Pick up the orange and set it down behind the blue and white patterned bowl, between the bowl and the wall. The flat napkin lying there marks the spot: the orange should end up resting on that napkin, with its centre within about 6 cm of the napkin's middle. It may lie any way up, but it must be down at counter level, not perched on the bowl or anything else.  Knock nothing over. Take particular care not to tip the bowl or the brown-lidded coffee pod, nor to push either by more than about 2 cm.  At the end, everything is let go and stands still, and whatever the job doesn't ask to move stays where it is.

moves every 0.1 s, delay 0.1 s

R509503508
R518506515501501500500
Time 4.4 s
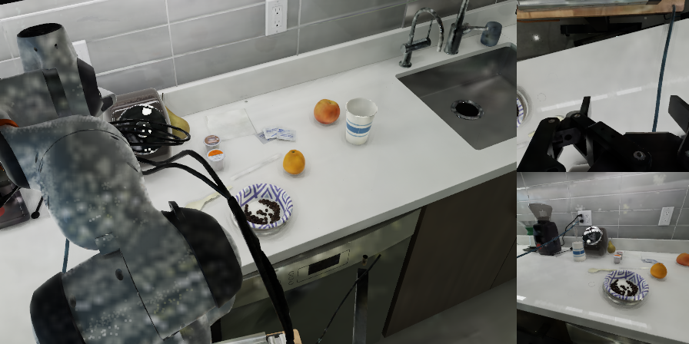C545 R417701436507599492402505479088e465625334

R533510529501503500500
R546514541502504500500
R556517549502505501500
R561520553502505501500
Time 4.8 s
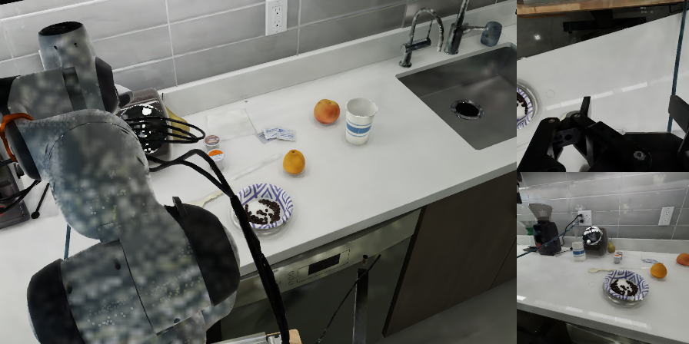C545 R425703443506600494402505483088e464624336

R563521555502506500500
R563521555502506500500
R563520556503507500500
R562518557503507500500
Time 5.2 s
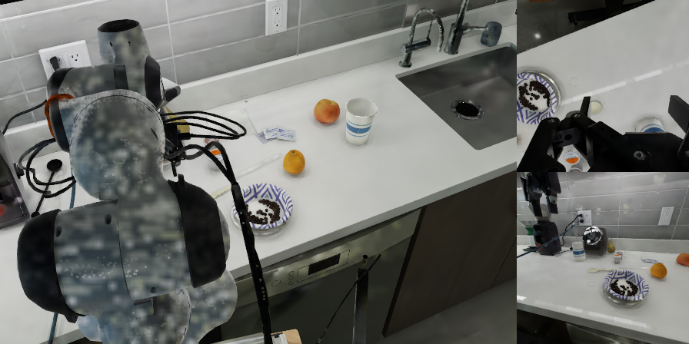C545 R444710458505600496401504490088e460620345

R563516559503507500500
R563516560503508499500
R564516561503508499500
R565517561502508499500
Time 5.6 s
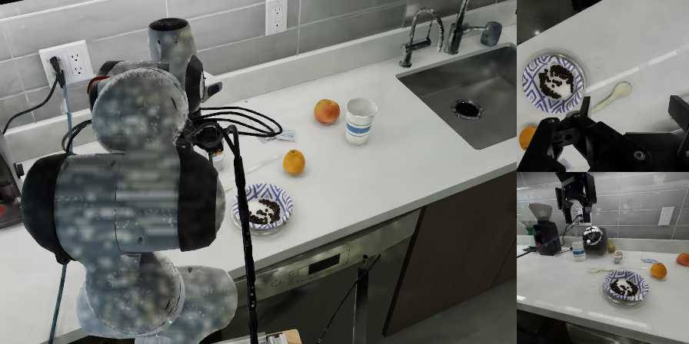C545 R461715474503600501400503500088e459616358

R566518561502508499500
R567518562502508499500
R567519562502507499500
R566519562503507500500
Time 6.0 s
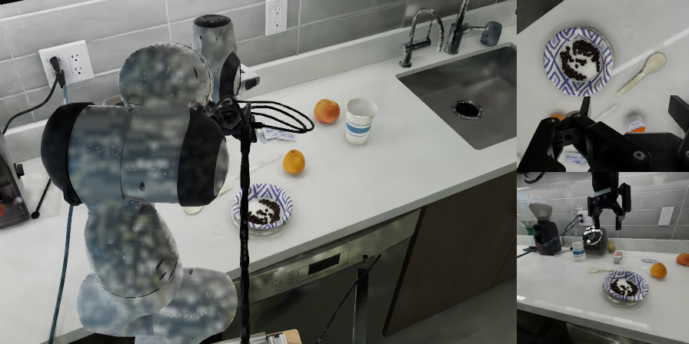C545 R480721489504600504401503510088e460614376

R564520563503507501500
R564520563503507501500
R562525562502506501500
R561530562502505500500
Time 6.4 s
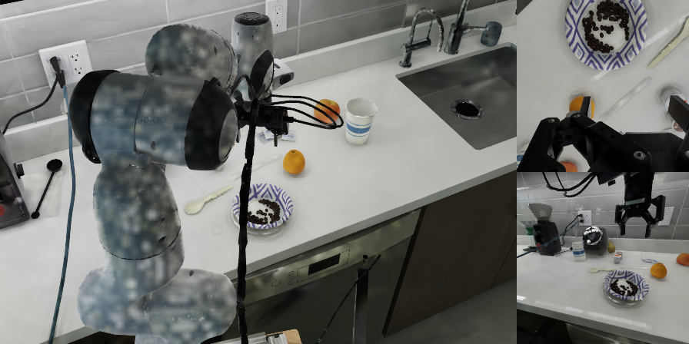C545 R498727505504600507402502518088e462617394

R554537556502504500500
R548542551501503500500
R536544541
R528543534
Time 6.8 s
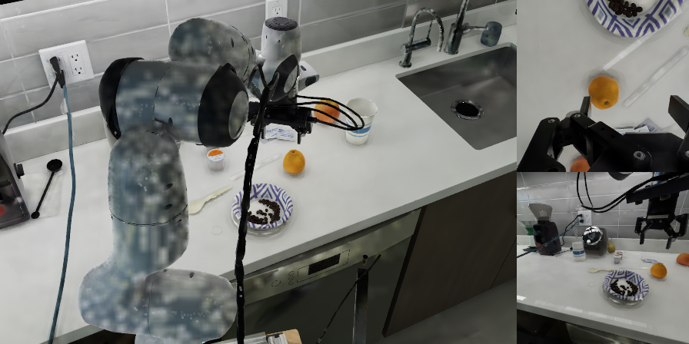C545 R512737518504600508403502524088e466624412

R518536525
R512529519
R508516514
R505506511
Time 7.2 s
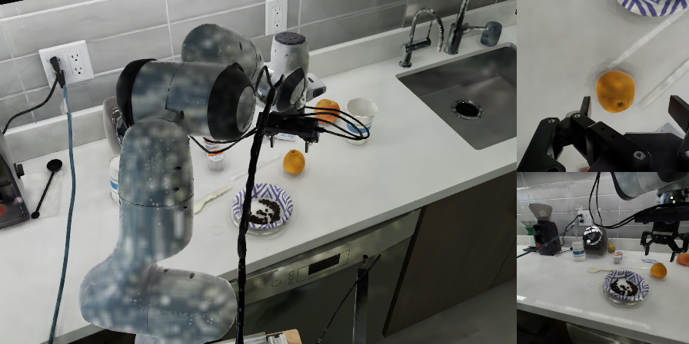C545 R517749523505600506403503524088e468630423

R504499509
R503496508
R503497507
R503498505
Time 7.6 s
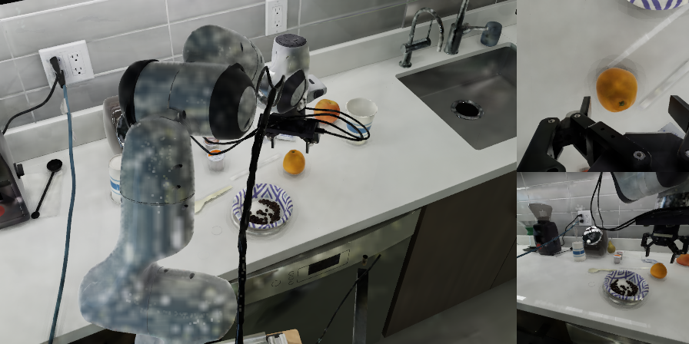C545 R518750525505600507403503524088e468632424

R502500503
R501502502
R499502501
hold
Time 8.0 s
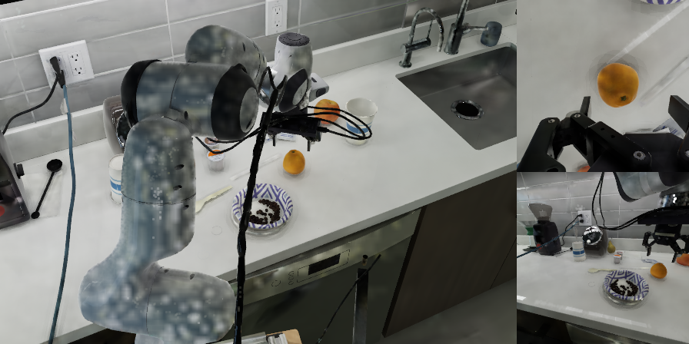C545 R519750526504600508403502523088e469632424

hold
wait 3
R505507500
R510515500
R510523501
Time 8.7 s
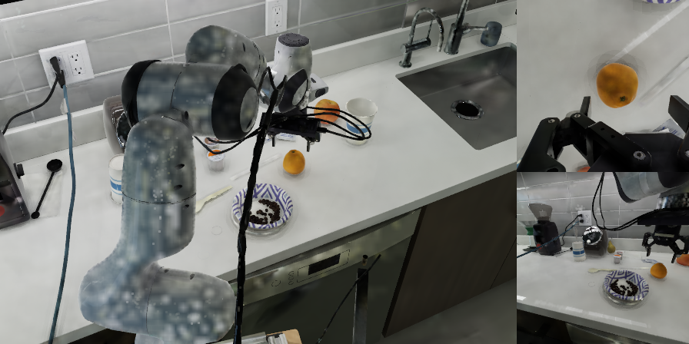C545 R519751526504600508403502523088e469633425

R509528502
R505527504
R502524505
R501518505
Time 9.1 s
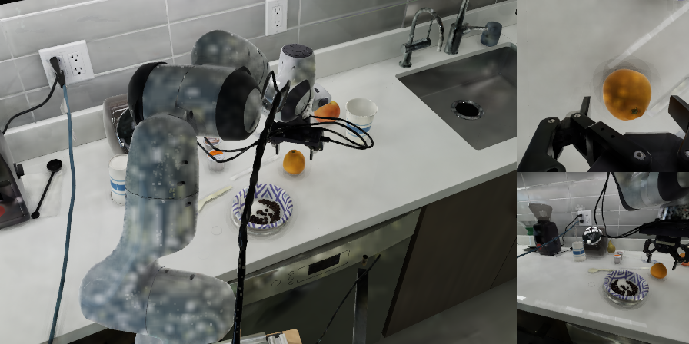C545 R521758526504600507403502524088e471635428

R501515504
R502512504
R502512503
R502511503
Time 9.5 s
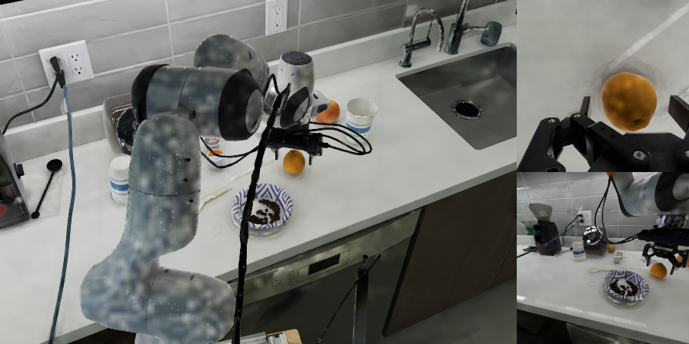C545 R521763526504600507403502524088e471638431

R502510503
R502507503
R501504503
R501502502501500500460
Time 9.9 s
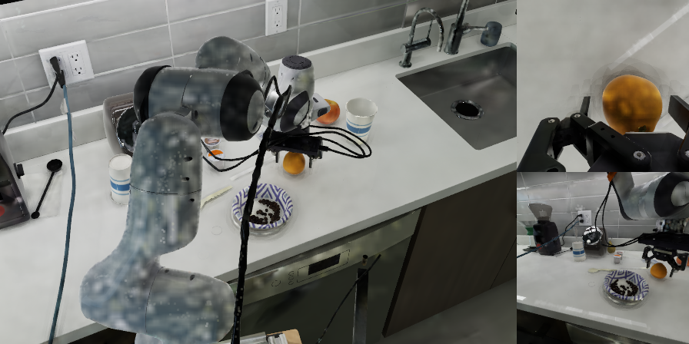C545 R521766527504600507403502524088e472639432

R501500502501500500460
R501500502501500500460
R501500501501500500460
R500500501501499500460
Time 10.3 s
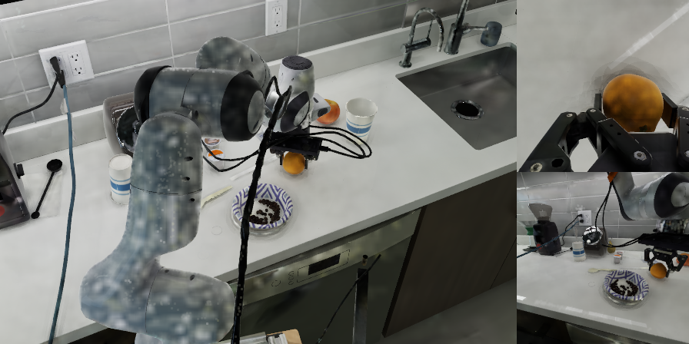C545 R521766527504600508403502524060e472639432

R500501500501499500460
R500501500501500500460
R500501500501500500460
R500500500500500500460
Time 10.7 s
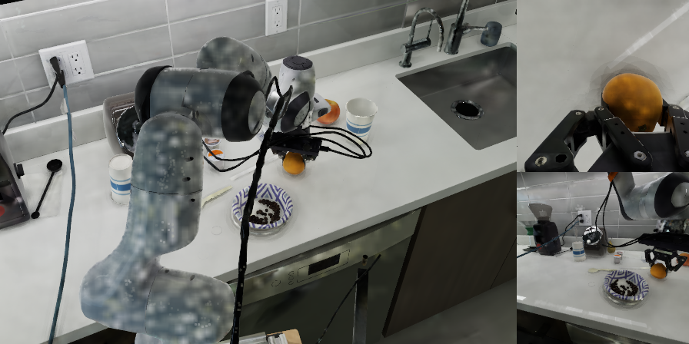C545 R521766527503600508403501524051e472639432

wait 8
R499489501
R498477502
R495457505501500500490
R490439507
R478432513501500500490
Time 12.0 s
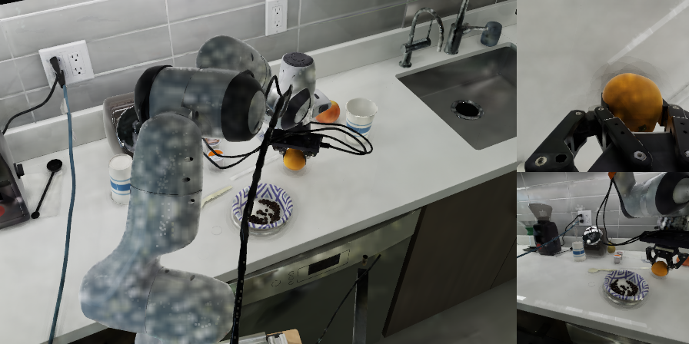C545 R521762530504599511403501523051e472638431

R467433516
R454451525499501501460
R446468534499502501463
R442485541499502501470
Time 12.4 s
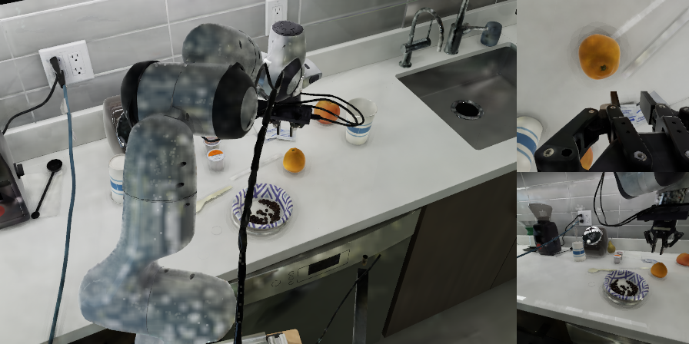C545 R512744539503599516402499522027e468634427

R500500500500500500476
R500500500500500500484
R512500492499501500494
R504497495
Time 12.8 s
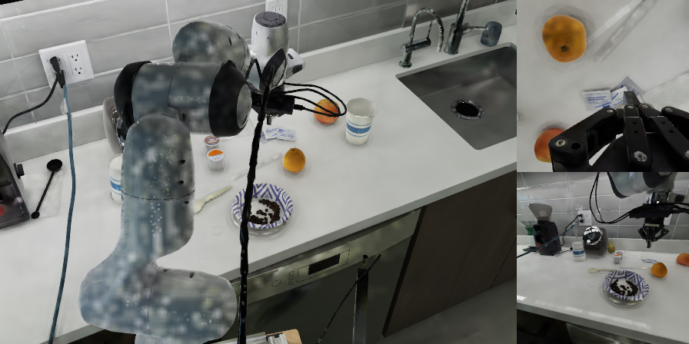C545 R505742545502598519402498521000e466634428

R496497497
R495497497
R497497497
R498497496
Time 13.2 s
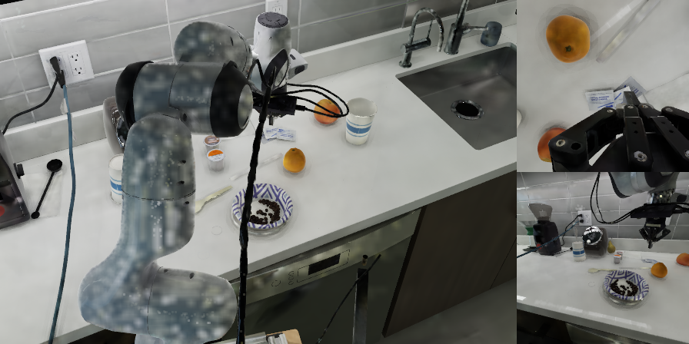C545 R505742545502598519402498522001e467634428

R498497496
R498497496
R505497487498507501540
R513498478497514502540
R519500470496522503540
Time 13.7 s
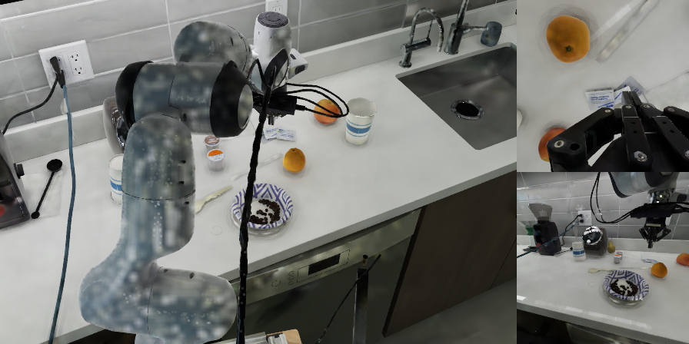C545 R506741544502598519403497524009e467634427

R522501464495528503540
R520503463495531504540
R518505464494532504540
R517510465494532504540
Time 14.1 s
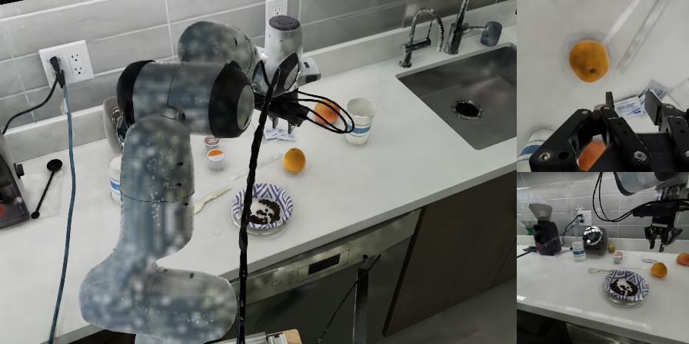C545 R514742537504599515412496548046e467633426

R517514466495532504538
R512519473496524503528
R507522479497517502519
R502516488498510501509
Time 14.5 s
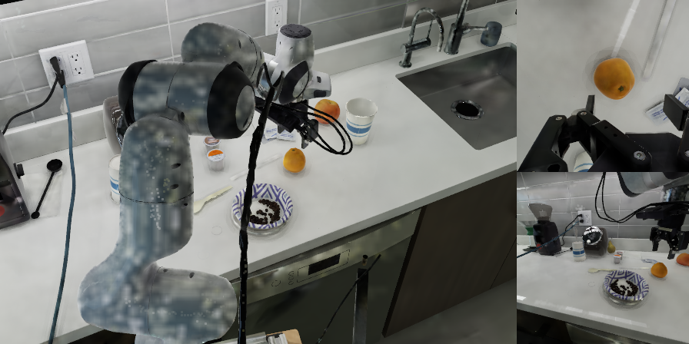C545 R520746528504599510429496570084e468632425

R500511494499506500500
R500507499500504500500
R501505500500503500500
R501505500500503499500
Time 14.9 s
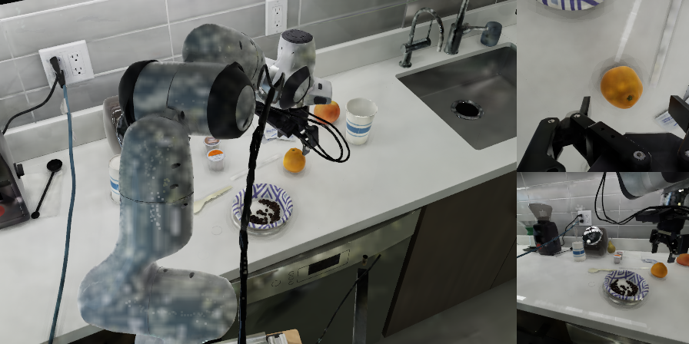C545 R519748526503600508432496573088e468632425

R501505500500503499500
R501504500
R501503501
R501502501
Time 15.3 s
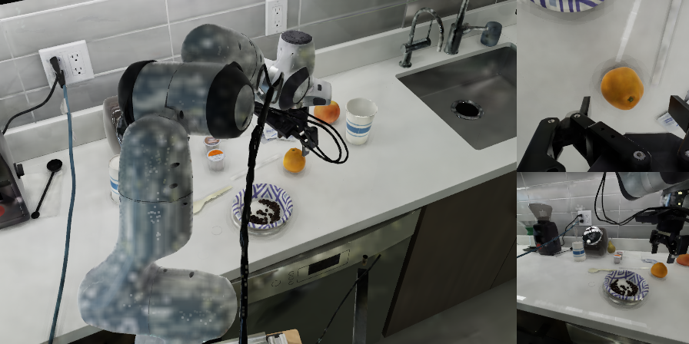C545 R519749526503600508434497575088e468632425

hold
hold
hold
hold
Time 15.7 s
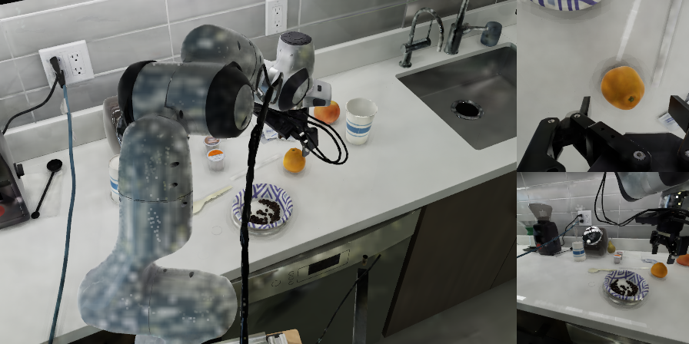C545 R520749526504600508434497575088e467633426

hold
R502509502
R504518504
R505527505
R506533506
R506532507
R505529508
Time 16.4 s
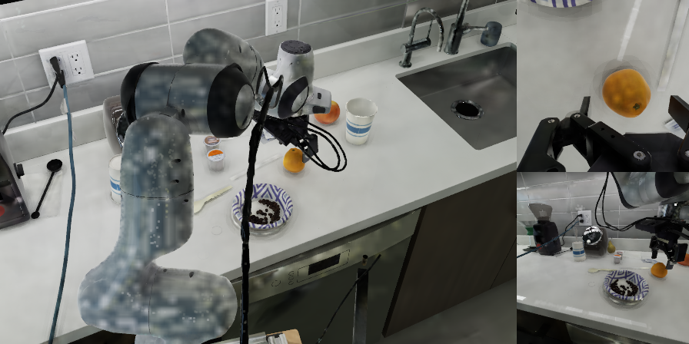C545 R521756526505600508435497576088e468635429

R504523509
R503519509501497501500
R503514509501497501500
R503510508501497502500
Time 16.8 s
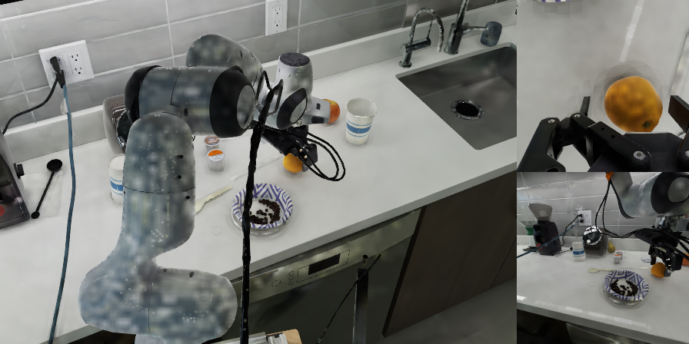C545 R521764527505600507436498577088e468639432

R503506508501497502500
R503503508501497502500
R503501507501497501460
R502500507501498501460
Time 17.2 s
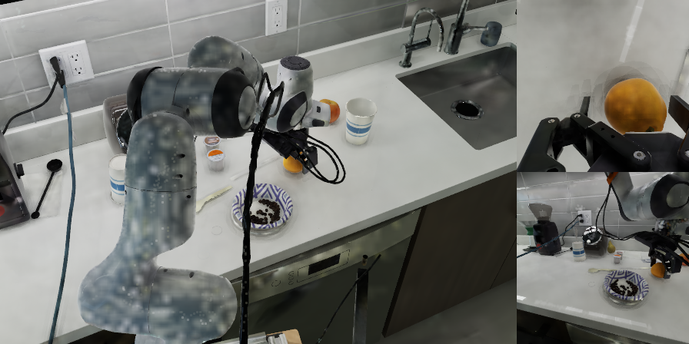C545 R521766527505600508436497576087e468640433

R502500507501498501460
R501500506500498502460
R502501504500498501460
R503503502500498501460
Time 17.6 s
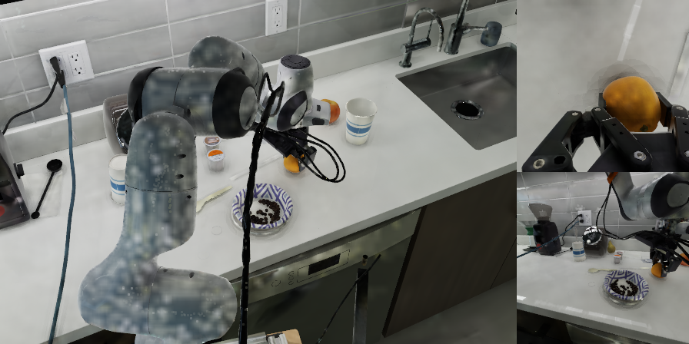C545 R521765528505600509435497576057e469640433

R502503502499498501460
R502502502499499501460
R502502502
R502502502
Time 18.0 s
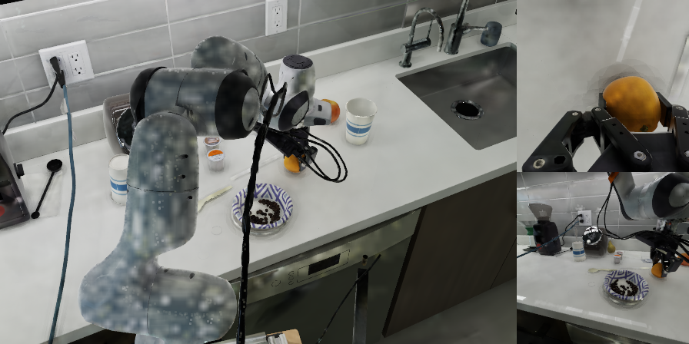C545 R521765528503600508434496575056e470640433

R502502502
R501502501
R501502501
R501502501
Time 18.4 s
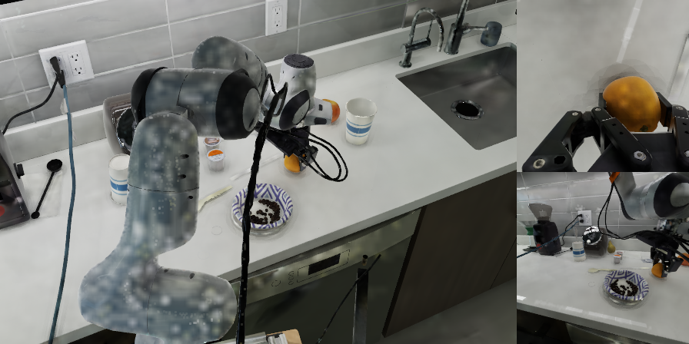C545 R522765528503600508434496575056e470641433

R501502501
R501502501
R501502501
R501502501
R501502501
R501502501
R501502501
R501502501
R501502501
R501502501
R501502501
R500490501
R499478502
R495459505501497499490
R490442505501493499490
R479434510501489499490
R468432514501486498490
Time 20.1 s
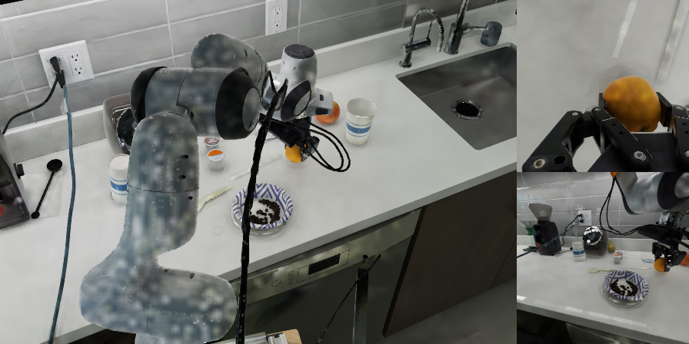C545 R522758533504599511431495572056e470639433

R453446524501482498490
R443461532501480497490
R438478539501478497490
R438488543501477496490
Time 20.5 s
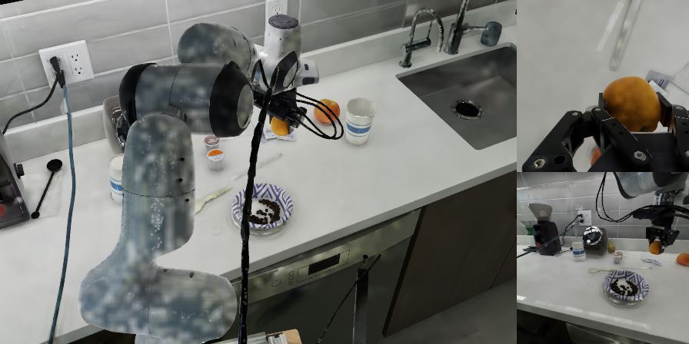C545 R510743543503599515419493559056e467636430

R442494545501478496490
R446497547501479496490
R451498545500483496490
R454498544500485496490
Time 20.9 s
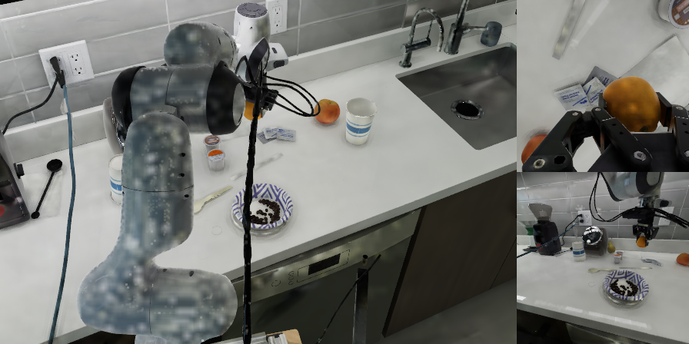C545 R490742558500598519408492539056e463641435

R460504540500490496490
R464510536499494496490
R473519527499497496490
R480525521499499497490
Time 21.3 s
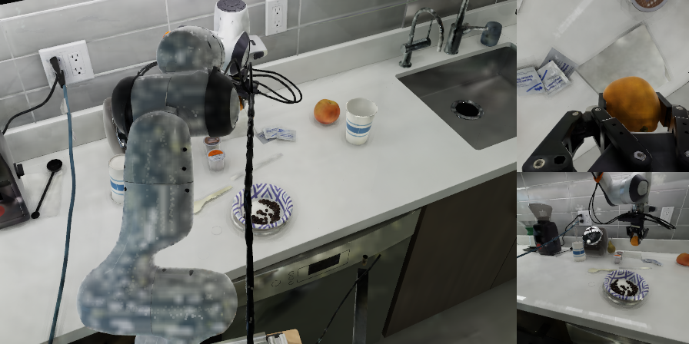C545 R478746569499598520405493529056e460649442

R488526513499501497490
R493524509499502497490
R495517507500502497490
R496511506501502497490
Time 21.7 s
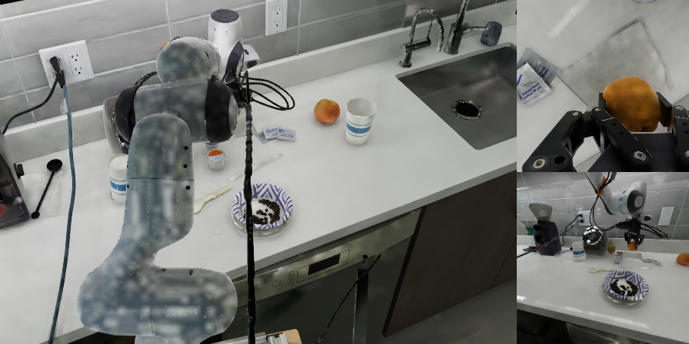C545 R474756572499598518404494528056e459657447

R496505505501502497490
R496502504501502497490
R496500504502502497490
R496500504502502497490
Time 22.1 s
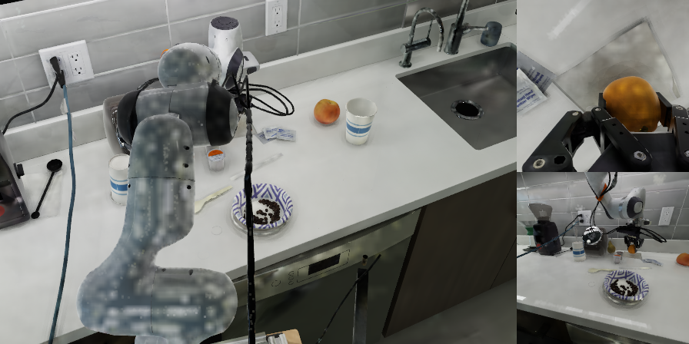C545 R474761573499598518404494528056e459661448

R495501503502502498490
R495501502501502498490
R495498502501502498490
R495495503501502498490
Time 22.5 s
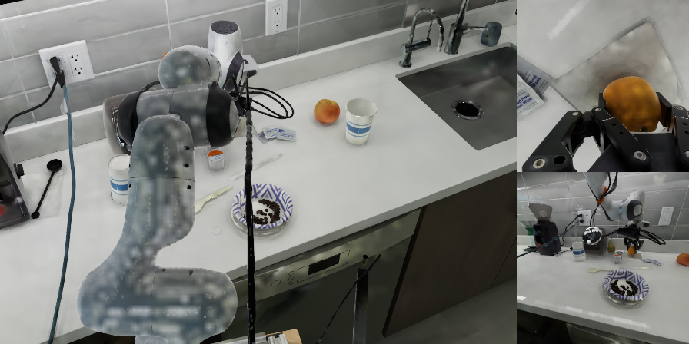C545 R474764573499598518404494528056e459662449

R496492503502502498490
R496491503502502498490
R496491502502502498490
R496491502501502498490
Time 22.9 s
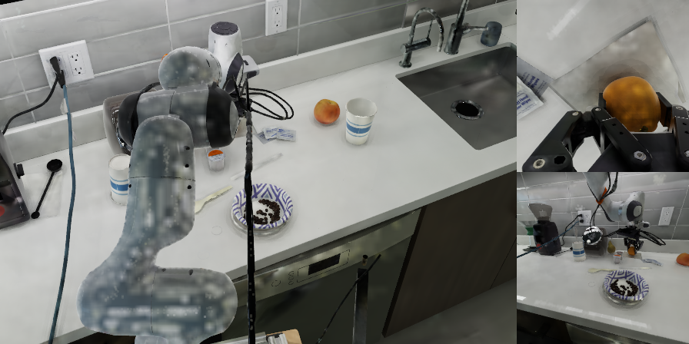C545 R474764574499598518404494528056e459662449

R496492500
R496493499
R498495498
R500496497
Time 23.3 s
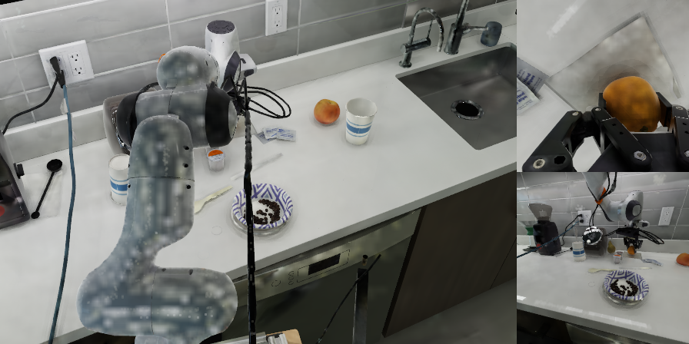C545 R473763575501598519405495529056e459662449

R502497496
R503499496
R502500495
R501501495
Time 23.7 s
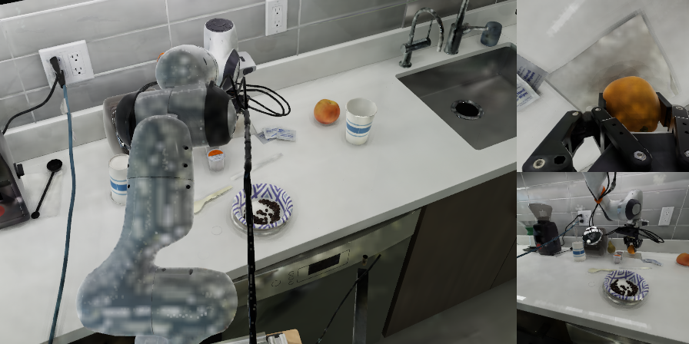C545 R473762575501598520405495529056e458662449

R500501496
R499501497
hold
hold
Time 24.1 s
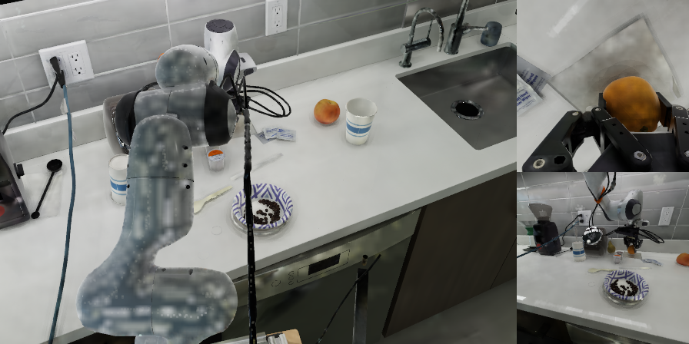C545 R473762574501598519405496530056e458661449

hold
hold
hold
R501500501501499500532
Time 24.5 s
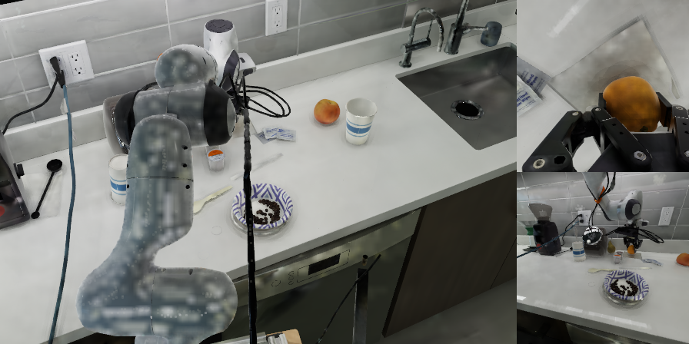C545 R473762574502598519405496530056e458661449

R500500501500499500532
R500500501501499500532
R500500501501499500523
R500501501500499500513
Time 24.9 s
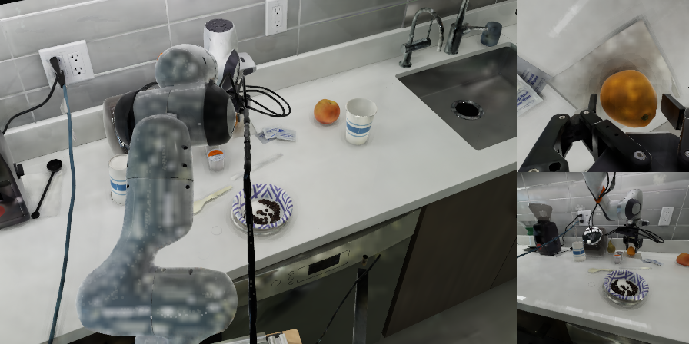C545 R473762574502598519405496530079e458661449

hold
R500502500
R500502500
R500502500
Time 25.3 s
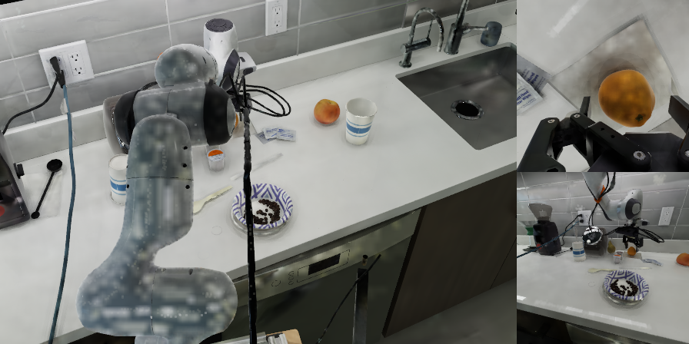C545 R473762574502598519404496529088e458661449

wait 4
R500492499
R500483497
R500467494
R499454490
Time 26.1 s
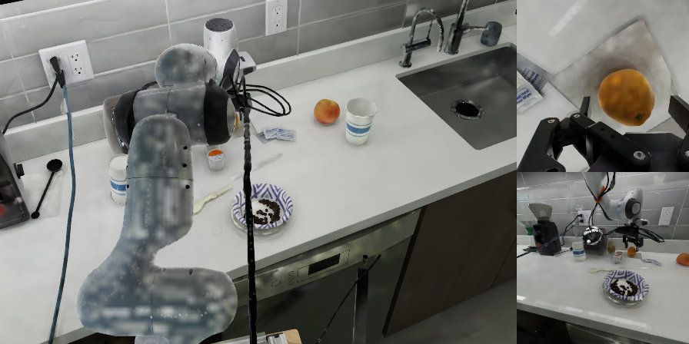C545 R473761574502598520404496529088e458660448

R499448486
R499447482
R499455481
R499463481
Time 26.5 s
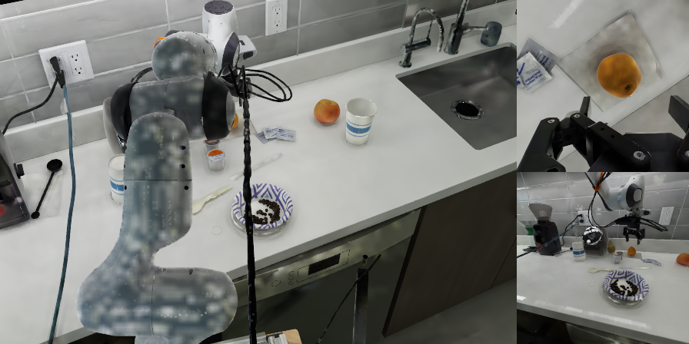C545 R473746574501598521404495528088e458653445

R499477484
R499489486
R499496489
R499500491
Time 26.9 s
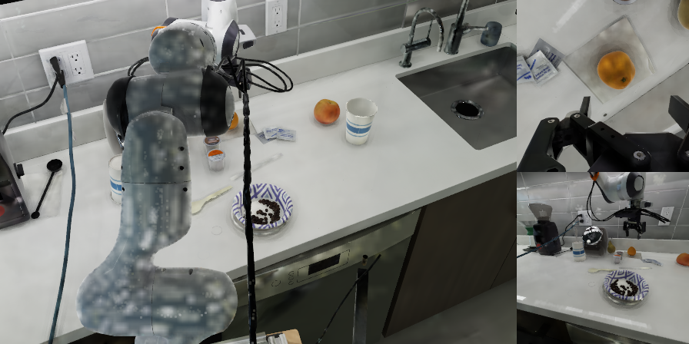C545 R473739572501598521404495528088e458649442

R499499492
R500498493
R500497494
R500497495
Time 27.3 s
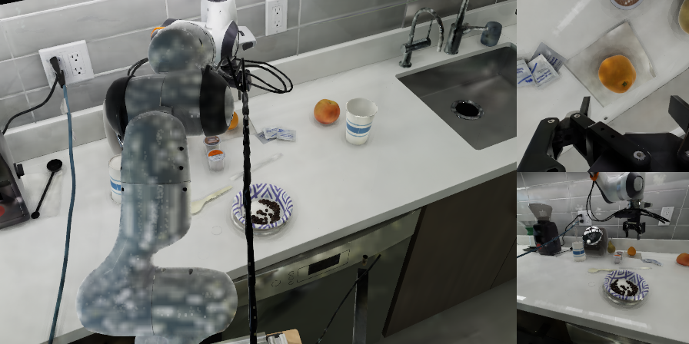C545 R473740570501598520404495528088e458648441

R500497497
hold
hold
hold
